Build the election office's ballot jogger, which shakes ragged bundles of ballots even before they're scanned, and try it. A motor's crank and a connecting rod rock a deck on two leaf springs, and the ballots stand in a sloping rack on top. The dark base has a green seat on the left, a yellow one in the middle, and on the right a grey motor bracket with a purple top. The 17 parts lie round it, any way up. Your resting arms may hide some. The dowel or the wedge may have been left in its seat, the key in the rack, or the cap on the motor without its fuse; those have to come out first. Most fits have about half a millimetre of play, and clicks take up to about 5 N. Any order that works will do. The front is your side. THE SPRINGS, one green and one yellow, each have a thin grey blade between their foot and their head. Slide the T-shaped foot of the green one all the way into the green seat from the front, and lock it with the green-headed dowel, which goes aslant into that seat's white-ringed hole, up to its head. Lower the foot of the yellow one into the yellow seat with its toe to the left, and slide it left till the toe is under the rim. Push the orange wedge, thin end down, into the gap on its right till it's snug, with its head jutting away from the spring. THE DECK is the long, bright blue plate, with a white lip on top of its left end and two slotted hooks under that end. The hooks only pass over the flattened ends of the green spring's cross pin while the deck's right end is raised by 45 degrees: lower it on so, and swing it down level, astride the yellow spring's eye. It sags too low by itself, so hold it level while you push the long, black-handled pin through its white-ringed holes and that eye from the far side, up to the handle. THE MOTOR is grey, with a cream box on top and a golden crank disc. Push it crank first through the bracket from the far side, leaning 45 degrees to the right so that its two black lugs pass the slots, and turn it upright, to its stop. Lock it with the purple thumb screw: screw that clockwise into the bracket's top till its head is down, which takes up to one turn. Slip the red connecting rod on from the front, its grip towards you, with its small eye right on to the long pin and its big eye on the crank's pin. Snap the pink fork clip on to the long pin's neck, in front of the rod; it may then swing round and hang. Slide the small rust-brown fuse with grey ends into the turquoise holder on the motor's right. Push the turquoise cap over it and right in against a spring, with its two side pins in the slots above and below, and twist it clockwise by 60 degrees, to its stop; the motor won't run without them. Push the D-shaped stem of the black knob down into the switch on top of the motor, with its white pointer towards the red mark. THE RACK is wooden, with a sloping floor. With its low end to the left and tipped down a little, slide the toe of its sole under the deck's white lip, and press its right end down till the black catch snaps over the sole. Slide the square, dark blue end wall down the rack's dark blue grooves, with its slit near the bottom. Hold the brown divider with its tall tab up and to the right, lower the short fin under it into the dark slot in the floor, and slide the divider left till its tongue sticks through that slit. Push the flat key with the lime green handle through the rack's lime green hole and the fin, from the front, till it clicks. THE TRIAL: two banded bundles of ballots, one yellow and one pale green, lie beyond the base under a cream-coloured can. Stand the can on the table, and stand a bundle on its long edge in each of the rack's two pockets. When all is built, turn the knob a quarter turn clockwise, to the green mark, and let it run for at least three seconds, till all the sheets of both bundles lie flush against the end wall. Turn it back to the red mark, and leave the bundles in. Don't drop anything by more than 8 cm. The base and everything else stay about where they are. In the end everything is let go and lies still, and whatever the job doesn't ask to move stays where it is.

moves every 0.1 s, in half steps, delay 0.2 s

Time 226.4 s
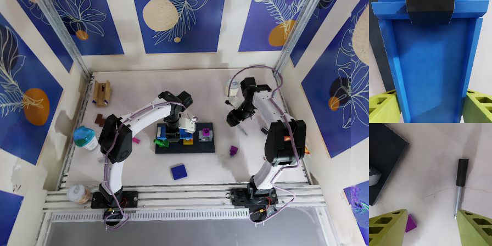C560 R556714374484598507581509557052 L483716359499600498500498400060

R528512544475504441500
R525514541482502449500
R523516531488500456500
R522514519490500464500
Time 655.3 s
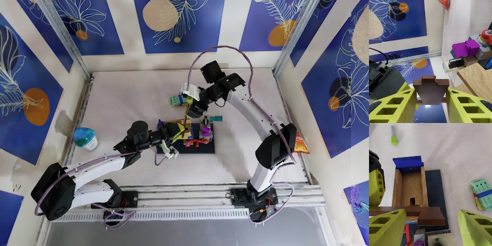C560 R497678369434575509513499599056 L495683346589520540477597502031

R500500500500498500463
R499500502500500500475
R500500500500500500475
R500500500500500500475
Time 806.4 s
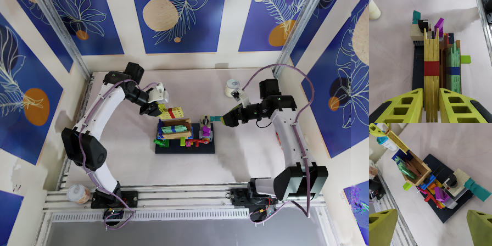C560 R537678357426563525559542569075 L475677366567574498499498400016

R564550491542496467500 L494504490502500505490
R560550491540496468500 L494502490502500505490
R563554492538500467500 L494502490502500505490
R561554498536500466500 L494496490502500505490
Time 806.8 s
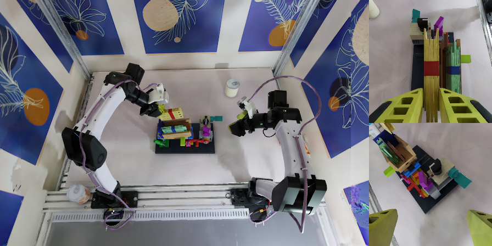C560 R546685354433566535563525574075 L475678366566575497499497400016

R557548501532502469500 L494496490
R540546510526504473500 L495494491
R524544516522504477500 L496494489
R516544517518506482500 L498494490
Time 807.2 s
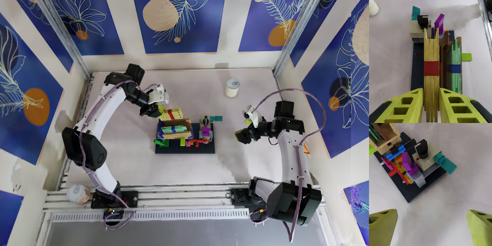C560 R554693353441568543565509575075 L475679366565576498499497400016

R516534518514506485500 L497496492
R507524514512504488500 L498498495
R499520511509502491500
R494522504505502494500
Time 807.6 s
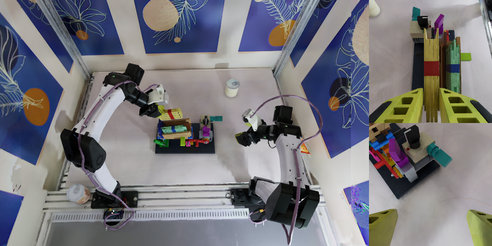C560 R556698354445569547566502575075 L474678366565576499499499400016

R493522501503502495500
R494522499
R492522498499504497500
R496518500500506496500
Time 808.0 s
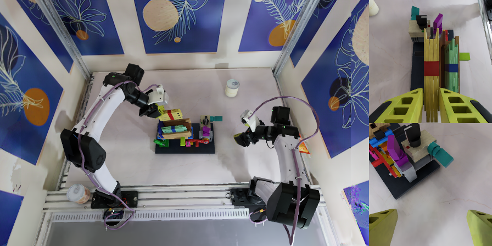C560 R555700354445569546565500576075 L474678365565576498499498400016

R499512502502506496500
R503512504502506496500
R504512502502506496500
R504512502502506496500
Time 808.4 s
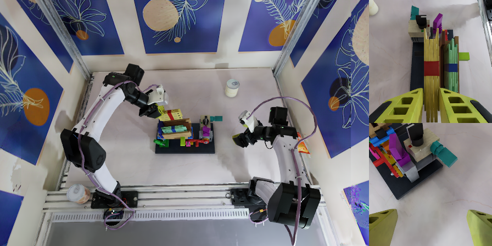C560 R554701354444569545564501577075 L474678365565576498499498400016

R504512502502506496500
R504508502502506496500
R501500503504504497500
R501498503
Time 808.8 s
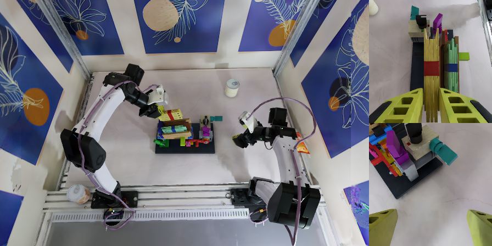C560 R554703354445570546565502576075 L474678365565576498499498400016

hold
hold
hold
hold
